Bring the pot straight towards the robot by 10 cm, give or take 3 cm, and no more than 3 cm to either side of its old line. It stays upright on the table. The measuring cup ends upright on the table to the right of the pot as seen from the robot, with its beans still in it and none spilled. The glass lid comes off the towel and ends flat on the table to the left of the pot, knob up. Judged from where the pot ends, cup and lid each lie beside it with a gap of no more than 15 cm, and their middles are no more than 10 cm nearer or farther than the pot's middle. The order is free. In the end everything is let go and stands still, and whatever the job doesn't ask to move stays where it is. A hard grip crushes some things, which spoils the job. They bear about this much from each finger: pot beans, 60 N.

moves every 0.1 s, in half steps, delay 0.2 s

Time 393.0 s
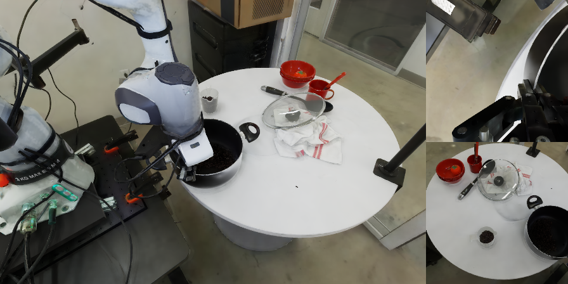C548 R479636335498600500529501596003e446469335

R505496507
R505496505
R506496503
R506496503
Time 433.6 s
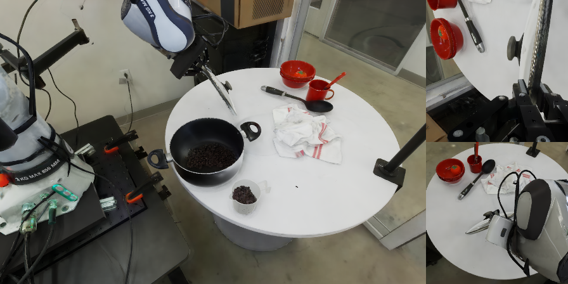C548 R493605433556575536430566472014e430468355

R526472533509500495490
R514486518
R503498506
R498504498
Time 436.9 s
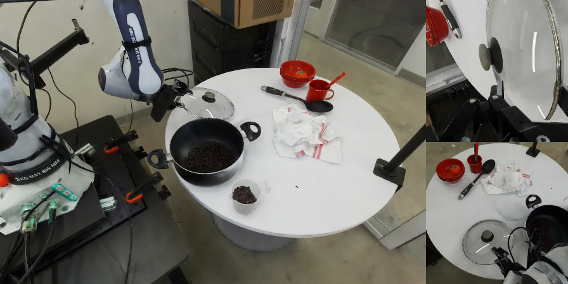C548 R470637433565560547440578484062e436484374

R496540481494500501508
R494540479494500501506
R495542477494500503500
R495544475494502503500
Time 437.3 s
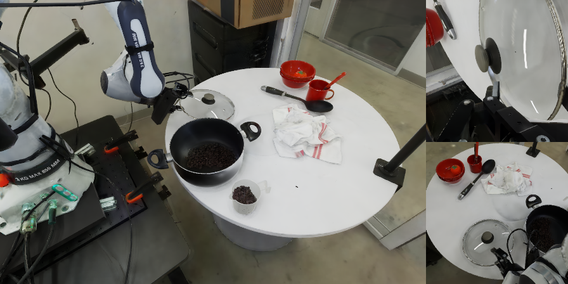C548 R469641433564560547439578483070e438488376

R497538475494502501500
R499532476494502501500
R499528476494502501500
R499524476494502501500
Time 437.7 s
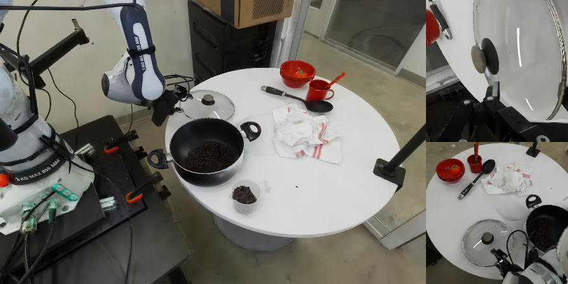C548 R469643433564561547439577483070e439489377

R499522476494502501500
R499522474494502501500
R499520478
R498514484
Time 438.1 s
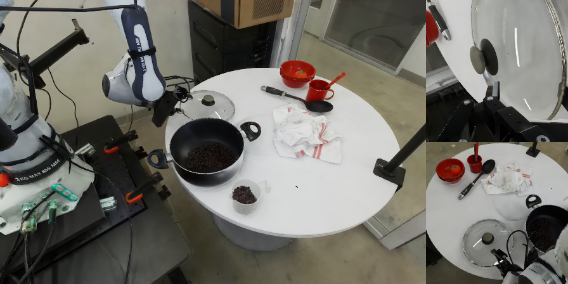C548 R469644432564561547438577483070e439490377

R497506492
R496500498
hold
hold
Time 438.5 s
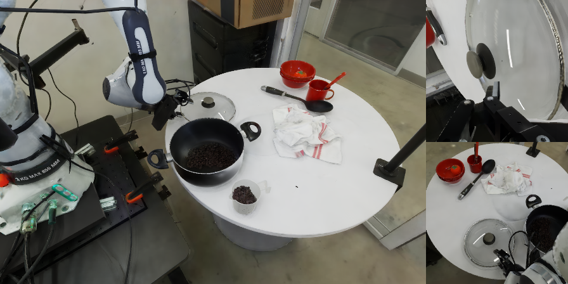C548 R469647430564562546438576482070e439491378

R500496498
R502496498
R502496498
R495496495497500506506
R487498494497500512506
R479496493494500519512
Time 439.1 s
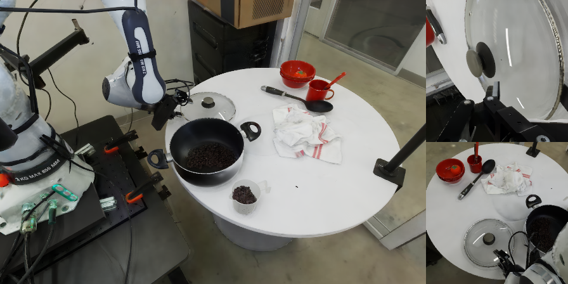C548 R468647430563563546438576481072e439491378

R475492493493500525507
R483458494493502523510
R491428495493502521500
R508400499496508520500
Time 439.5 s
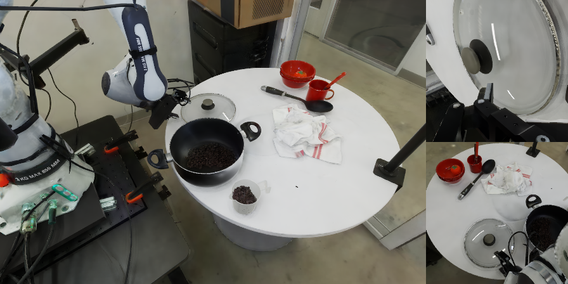C548 R465646430556570543430569479084e438488376

R522380501494514519500
R531406498493524523500
R534440498493530527500
R537478496490534529500
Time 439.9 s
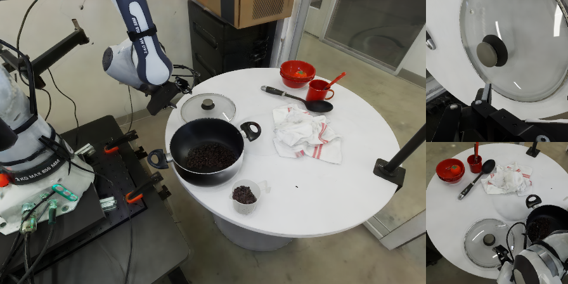C548 R467632432551577538421560485088e435479369

R536504498490534531500
R536518500490534533500
R538524503490534535500
R538528505490534535495
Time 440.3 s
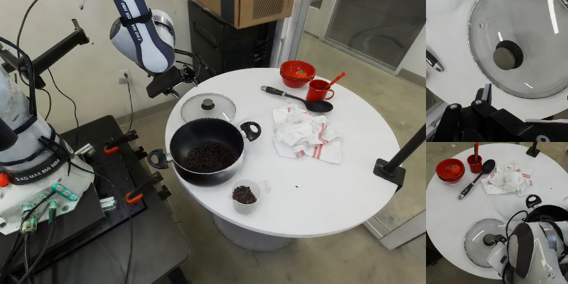C548 R473626432546585526412547502088e435475364

R537532507490534535495
R534534506492532533500
R532534504492532533500
R532534502492532535500
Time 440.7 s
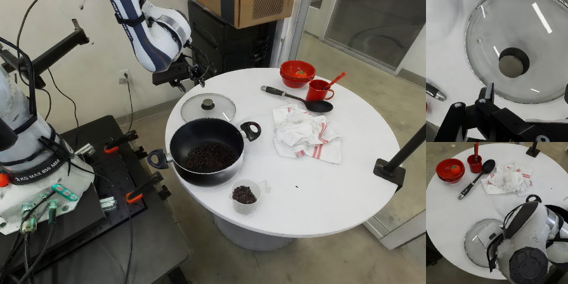C548 R479626434535593514407532521083e438476364

R532534500489532537500
R531534498490532535500
R526534499490528533500
R516532498491522527500
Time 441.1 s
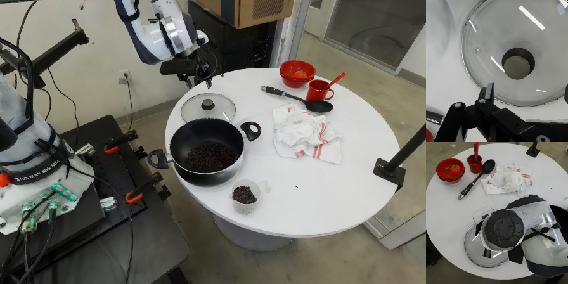C548 R485626435521597508410517539083e443479361

R510532499491516525500
R506532499491514523500
R506530501491514523500
R504528498491512521500
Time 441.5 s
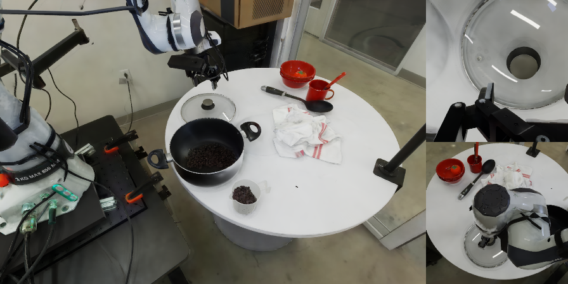C548 R488627436513599504414509550083e448481359

R504526498492510519500
R502526498494510519500
R498524496494504517500
R495524495494500513500
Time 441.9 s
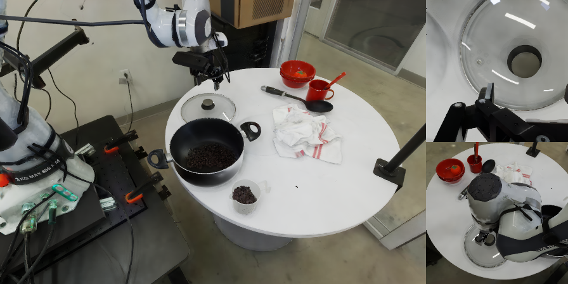C548 R491627437506600502419503558083e452484358

R491524493495498511500
R487522492495496509500
R487522492495496509500
R487520490495496509500
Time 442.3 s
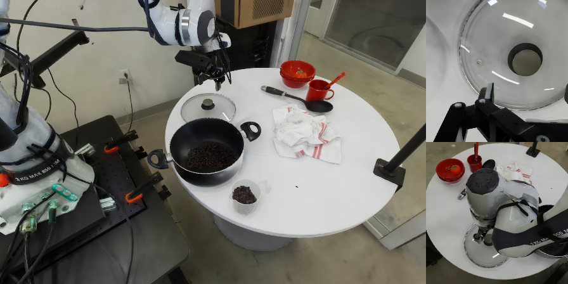C548 R492628437504600502420502560083e453485357

R493518493495496507500
R497514496497498506500
R500508498
hold
